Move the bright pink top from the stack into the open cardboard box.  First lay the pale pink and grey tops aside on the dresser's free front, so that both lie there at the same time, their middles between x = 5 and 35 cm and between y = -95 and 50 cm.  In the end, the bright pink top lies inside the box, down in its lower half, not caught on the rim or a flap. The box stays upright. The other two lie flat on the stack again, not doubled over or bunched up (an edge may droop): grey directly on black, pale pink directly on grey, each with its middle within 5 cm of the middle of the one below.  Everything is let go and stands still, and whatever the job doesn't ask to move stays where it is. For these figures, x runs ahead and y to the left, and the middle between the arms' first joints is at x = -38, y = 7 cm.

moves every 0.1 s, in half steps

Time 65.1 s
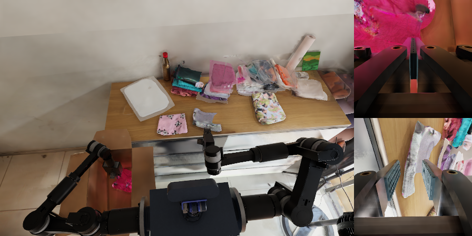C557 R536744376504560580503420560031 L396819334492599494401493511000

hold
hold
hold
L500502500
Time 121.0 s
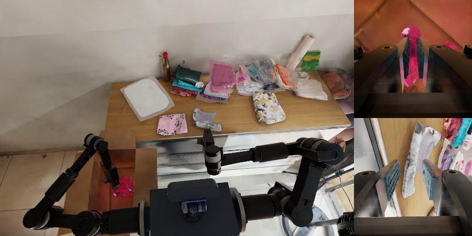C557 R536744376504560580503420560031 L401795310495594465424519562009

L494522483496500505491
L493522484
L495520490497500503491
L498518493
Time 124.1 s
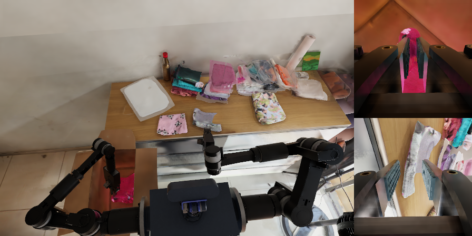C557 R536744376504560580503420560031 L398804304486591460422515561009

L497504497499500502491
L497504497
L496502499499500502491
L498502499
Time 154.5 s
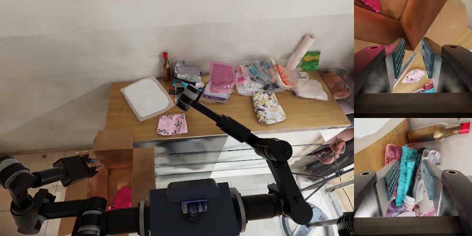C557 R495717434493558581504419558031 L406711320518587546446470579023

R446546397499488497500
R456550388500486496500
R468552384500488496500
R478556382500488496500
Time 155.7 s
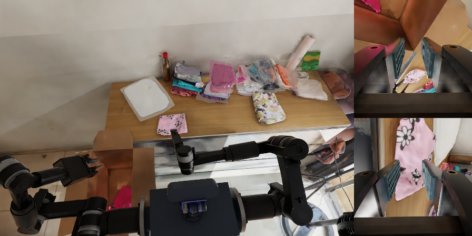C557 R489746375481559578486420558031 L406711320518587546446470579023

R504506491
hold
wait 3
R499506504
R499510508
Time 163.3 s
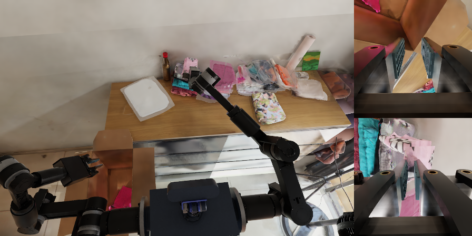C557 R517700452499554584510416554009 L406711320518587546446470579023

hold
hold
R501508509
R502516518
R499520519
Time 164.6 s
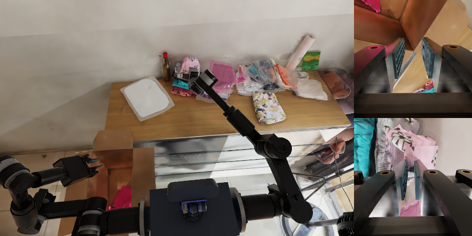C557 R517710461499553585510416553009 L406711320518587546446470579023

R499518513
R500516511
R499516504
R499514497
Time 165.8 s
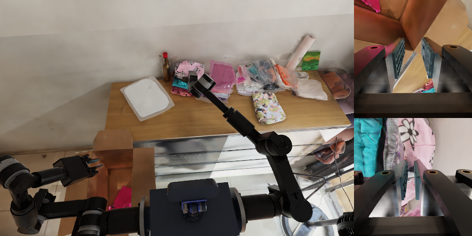C557 R517717462499553585509416553009 L406711320518587546446470579023

R501506498
R501506498
R501506498
R501504498
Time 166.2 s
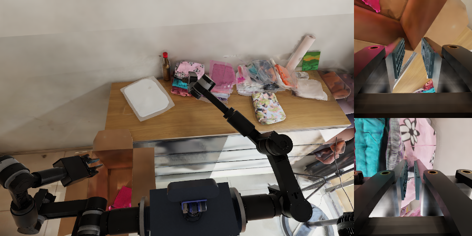C557 R517718461499553585509416553009 L406711320518587546446470579023

R500504500
R500504500
R501506498
R501506498
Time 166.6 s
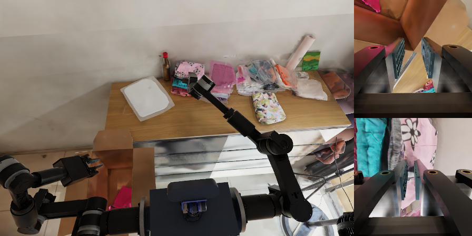C557 R517719461499553585509416553009 L406711320518587546446470579023

R501506498
R501504498
R500504500
R500504500
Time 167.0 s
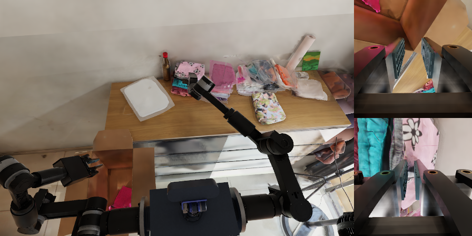C557 R517720461499553585509416553009 L406711320518587546446470579023

hold
hold
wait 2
R500500500502502501525
R500500500500502500525
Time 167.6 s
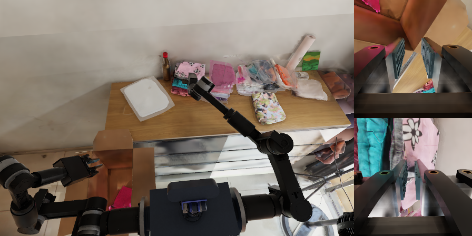C557 R517720461500553585510415552017 L406711320518587546446470579023

R500500500500500500523
R500500500500500500508
hold
hold
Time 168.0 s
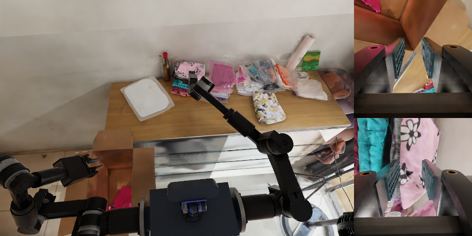C557 R517720461500553585510415553031 L406711320518587546446470579023

hold
hold
hold
R500468468
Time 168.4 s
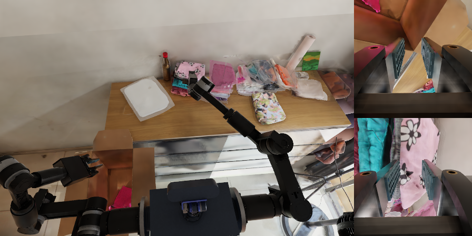C557 R517720460500553585510416553031 L406711320518587546446470579023

R500438435
R501418427
R504416431
R501414432
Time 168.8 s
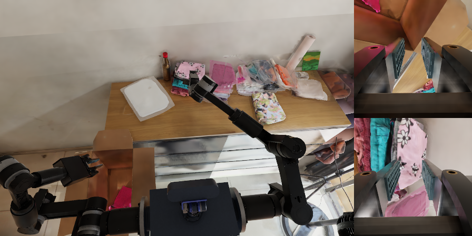C557 R517704445500553585509416553031 L406711320518587546446470579023

R501416432
R500450461
R500484489
hold
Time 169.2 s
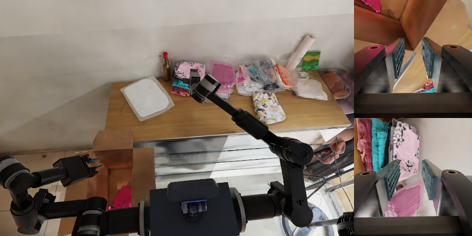C557 R517695439500553585510415552031 L406711320518587546446469579023

hold
hold
hold
hold
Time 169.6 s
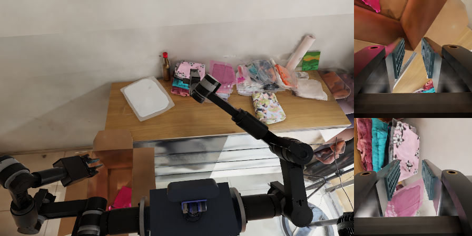C557 R517695439500553585510415552031 L406711320518587546446469579023

hold
hold
hold
hold
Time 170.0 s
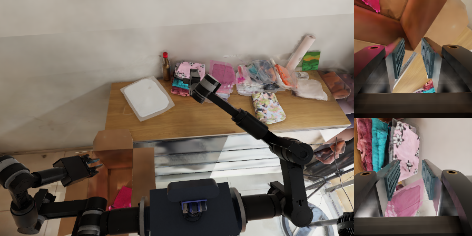C557 R517695439500553585510415552031 L406711320518587546446469579023

hold
hold
hold
hold
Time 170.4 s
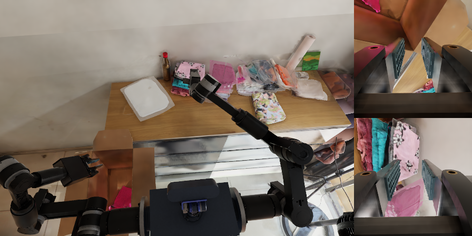C557 R517695439500553585510415552031 L406711320518587546446469579023

done
